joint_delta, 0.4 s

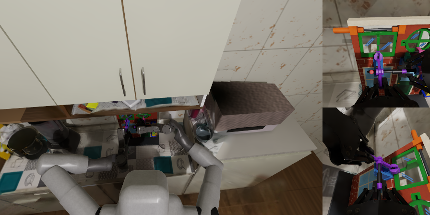R joints 65 24 -65 -79 14 2 37, 532 125 281, 28 89 -37, 74 4 67, 9. L joints -113 49 132 -132 -103 -28 75, 497 175 288, 96 6 -26, 7 -100 4, 9. Camera -78 -32 1231, 63 -2 -77, -1 -100 2

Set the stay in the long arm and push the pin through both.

R507486497510501506507491 L500500500500499500500491
